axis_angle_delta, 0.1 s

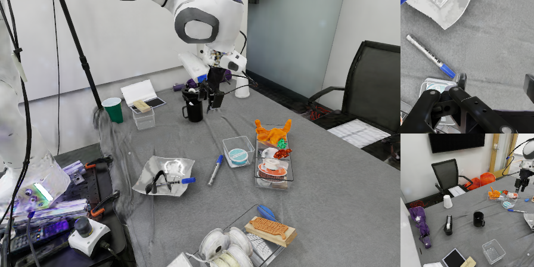R 563 -72 250, -16 24 -96, 6 97 23, 69. Camera 252 -727 635, 33 75 -57, 89 -44 -7

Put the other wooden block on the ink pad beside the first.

position: 1.1 -7.5 -1.3; rotation: -0.29 0.14 -0.95 15.3; gripper: 6.9
